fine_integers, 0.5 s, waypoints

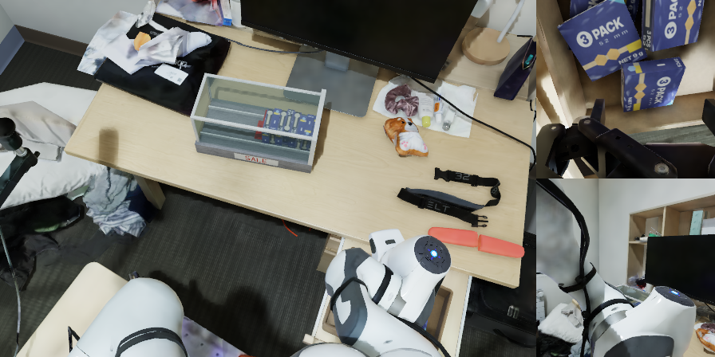R 358 -327 22, -2 15 -99, -99 16 4, 88. Camera 49 -212 1122, 39 17 -90, 40 -92 0
35811,-32732,2231,-19710,23252,1931,8760

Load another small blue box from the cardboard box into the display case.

35114,-31043,-2354,-20081,23456,722,8729
